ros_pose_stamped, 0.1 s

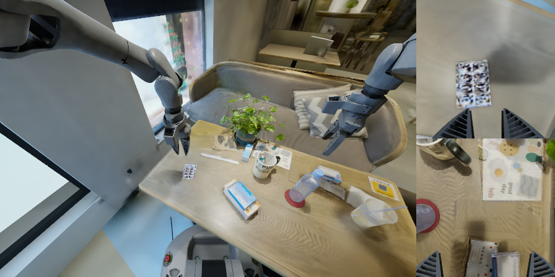R 472 -489 233, 0 0 -100, 88 -48 0, 95. L 501 145 153, 0 0 -100, 12 99 0, 32. Base. Camera 58 23 685, 71 0 -70, -1 -100 0
right_pose: {position: {x: 0.4718, y: -0.4890, z: 0.2328}, orientation: {x: 0.861, y: 0.509, z: 0.002, w: 0.000}}
right_gripper: {position: 0.0946}
left_pose: {position: {x: 0.5008, y: 0.1455, z: 0.1533}, orientation: {x: 0.062, y: 0.998, z: 0.001, w: 0.000}}
left_gripper: {position: 0.0318}
base: {forward: 0.0000, left: 0.0000, turn_left: 0.000}

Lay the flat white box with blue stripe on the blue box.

right_pose: {position: {x: 0.4717, y: -0.4891, z: 0.2327}, orientation: {x: 0.861, y: 0.509, z: 0.002, w: 0.000}}
right_gripper: {position: 0.0956}
left_pose: {position: {x: 0.5009, y: 0.1454, z: 0.1534}, orientation: {x: 0.062, y: 0.998, z: 0.001, w: 0.001}}
left_gripper: {position: 0.0330}
base: {forward: 0.0000, left: 0.0000, turn_left: 0.020}
